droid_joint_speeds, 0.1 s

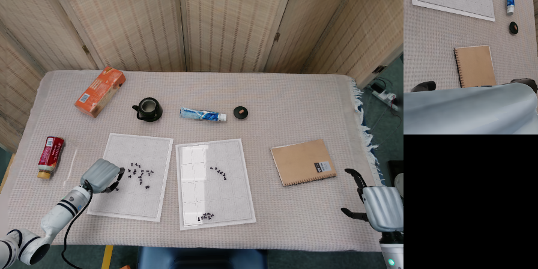R joints 2 -67 5 -88 -88 86 -5, 332 -424 196, 49 42 -77, 85 -5 52, 103, tips -17 69 145, -20 159 147, -29 79 93, -42 84 75, -56 85 63. L joints -44 -75 13 -78 75 55 6, 410 286 54, -9 -30 -95, 90 -43 5, 7, tips 5 100 110, 25 112 140, 24 81 82, 39 86 72, 57 83 68. Camera 208 -20 875, 42 1 -91, -2 -100 -2

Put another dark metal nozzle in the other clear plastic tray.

[0.00, 0.00, 0.00, 0.00, 0.00, 0.00, 0.00, 0.00, 0.000, 0.000, 0.000, 0.000, 0.000, 0.000, 0.000, 0.000, 0.000, 0.000, 0.000, 0.000, 0.000, 0.000, 0.000, -0.46, 0.33, -0.28, -1.08, -0.73, -0.10, 1.04, 0.98, 0.000, 0.000, 0.000, 0.000, 0.000, 0.000, 0.000, 0.000, 0.000, 0.000, 0.000, 0.000, 0.000, 0.000, 0.000]
